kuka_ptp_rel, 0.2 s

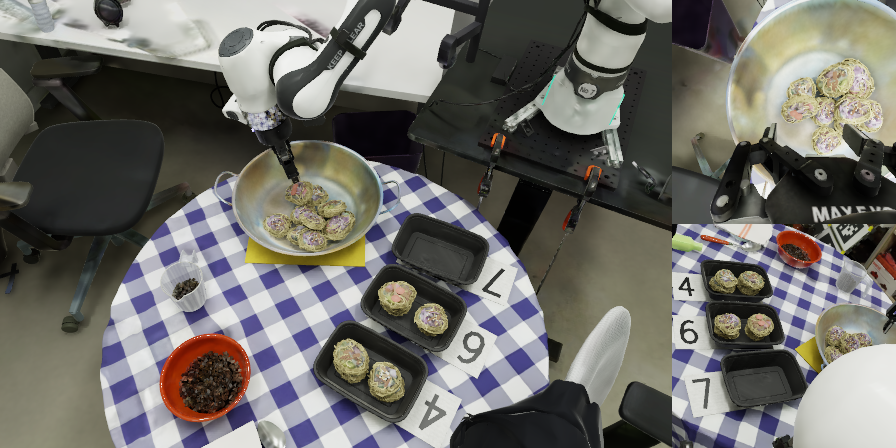R joints -54 54 3 -83 -4 126 -5, 403 -516 127, -14 15 -98, 69 73 1, 88. Camera 1042 -60 958, -53 -28 -80, -47 88 0

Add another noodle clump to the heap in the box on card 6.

PTP_REL {A1 -0.16, A2 -0.18, A3 0.13, A4 -0.27, A5 0.03, A6 0.07, A7 -0.11}
